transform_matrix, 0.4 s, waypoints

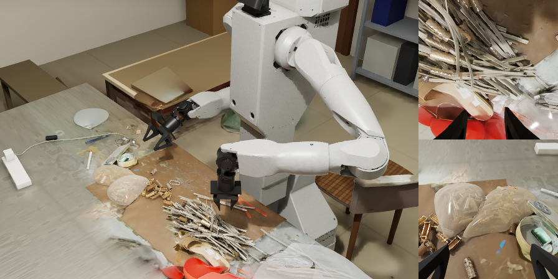R 441 -227 126, 90 7 -44, 7 -100 -2, 81. L 430 299 160, 0 0 -100, -82 57 0, 36. Camera 1184 1325 1312, -46 -69 -56, -83 56 0
right matrix: 0.437 0.067 0.897 0.441 0.008 -0.997 0.071 -0.227 0.899 -0.024 -0.436 0.126; gripper: 0.081
left matrix: -0.566 -0.824 -0.003 0.430 -0.824 0.566 0.005 0.299 -0.003 0.005 -1.000 0.160; gripper: 0.036

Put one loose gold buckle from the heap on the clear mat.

right matrix: 0.582 0.261 0.770 0.443 0.167 -0.965 0.201 -0.209 0.796 0.011 -0.606 0.093; gripper: 0.059
left matrix: -0.566 -0.824 -0.003 0.430 -0.824 0.566 0.004 0.298 -0.002 0.005 -1.000 0.160; gripper: 0.037
